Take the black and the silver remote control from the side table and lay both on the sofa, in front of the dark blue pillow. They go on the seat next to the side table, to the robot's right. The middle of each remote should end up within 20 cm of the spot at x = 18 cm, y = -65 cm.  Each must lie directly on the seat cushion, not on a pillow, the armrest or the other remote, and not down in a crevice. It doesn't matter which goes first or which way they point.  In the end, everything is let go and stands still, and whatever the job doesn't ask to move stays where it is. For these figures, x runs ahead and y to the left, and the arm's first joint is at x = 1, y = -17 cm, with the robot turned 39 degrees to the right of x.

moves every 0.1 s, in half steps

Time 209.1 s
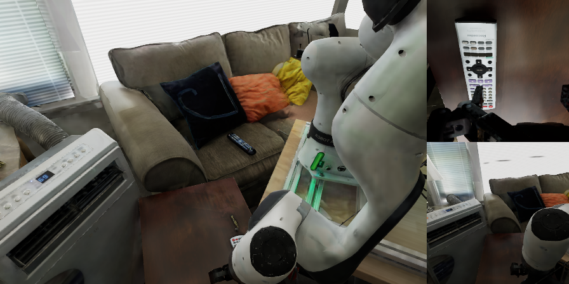C539 R515672325492594533404501473089e573512334

R525504490
R519502496
R517500499
R520498499
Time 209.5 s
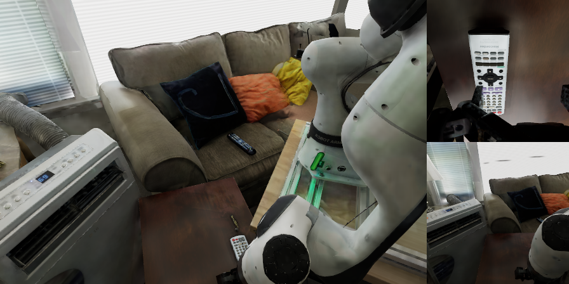C539 R519674324492594533403501475089e575513333

R522498500
R521498501
R521498501
R518498502
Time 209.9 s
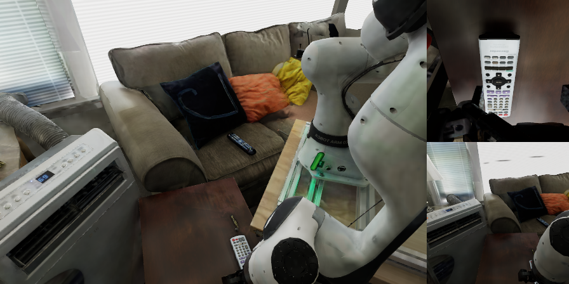C539 R523674323493594534403501475089e577513332

R516498501
R509496501
R504494501
R500494500
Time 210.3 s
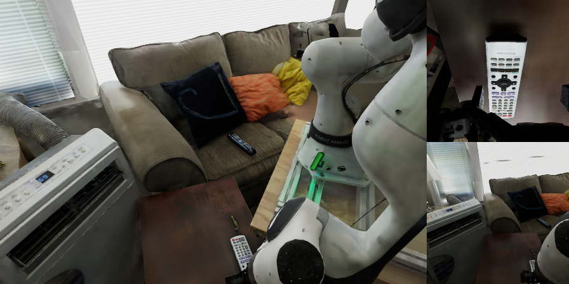C539 R525675323493594534403502475089e578513332

R499494502
R499494502
R499494502
R497494501
R496494499
R496494499
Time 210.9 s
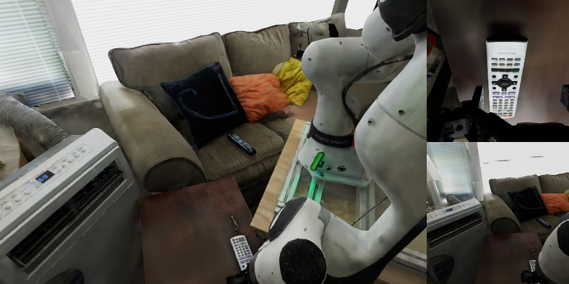C539 R525675323492594534403500475089e579513332

R497494501
R497496501
hold
hold
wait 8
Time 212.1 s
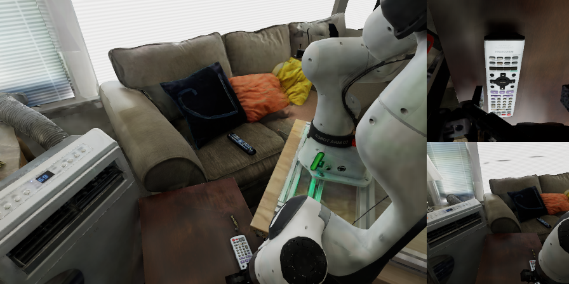C539 R525674323491594534403500475089e579513332

hold
R510518511503500499495
R517536521504500501495
R520556532
R517574535506500502500
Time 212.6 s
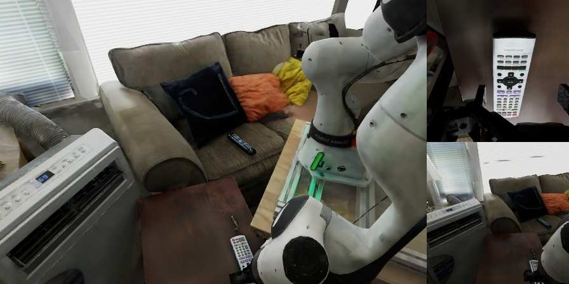C539 R527677326492593535403501475084e579514331

R507578533
R497578529
R492566519
R489556510
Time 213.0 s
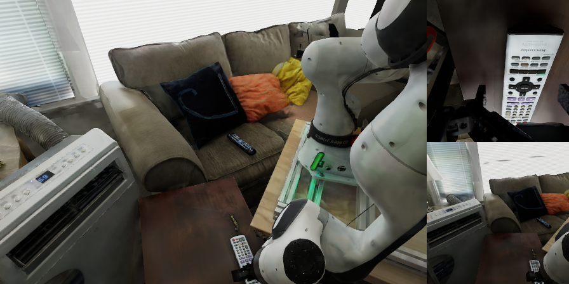C539 R529684331491593537403501474084e579520328

R491542499
R493532493
R494524491
R495522490
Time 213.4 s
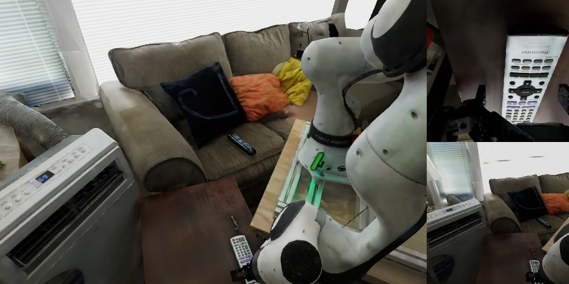C539 R528686332491592537403500474084e577522327

R494522491499500502460
R494520494499500502460
R495516497500500500460
R497510501500500500460
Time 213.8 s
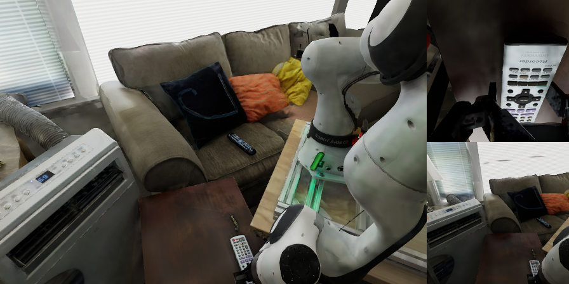C539 R528688331490593536403500474061e577524327

R498502499500500500460
R500498500500500500460
R500498500500500500460
R500498500500500500460
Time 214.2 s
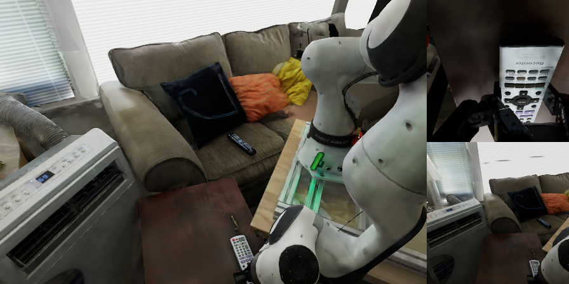C539 R528689331490593537403500474051e577525326

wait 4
R493476493
R485456486
R460422481
R440392482
R417378488
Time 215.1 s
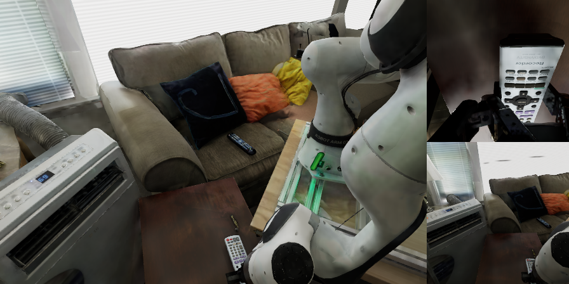C539 R520682328489593535403497476051e576521329

R404374497503496495490
R394380505503496495490
R391386510504496493490
R427418509504494493490
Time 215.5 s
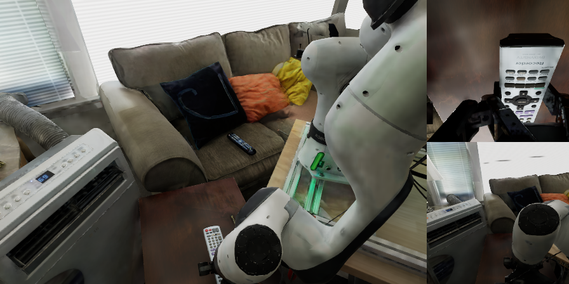C539 R503667327488593535403496477051e573513334

R464448508503494492490
R496472507504494493490
R513484506504492493490
R513486506506492494490
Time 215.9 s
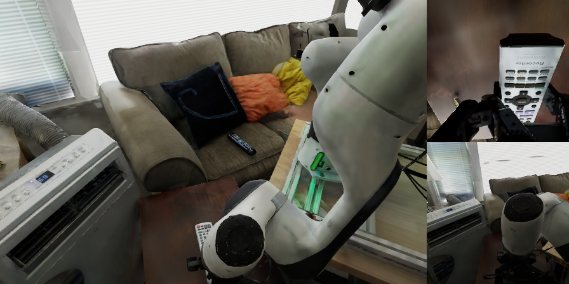C539 R499664328489593535403497477051e570510336

R513486506506492494490
R509486504503494495490
R506486502
R503488502
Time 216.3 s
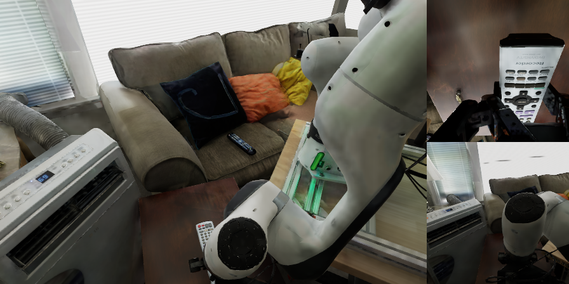C539 R501663328490593536403500475051e571510336

R499492504
R501496506
R501500506
R502502504
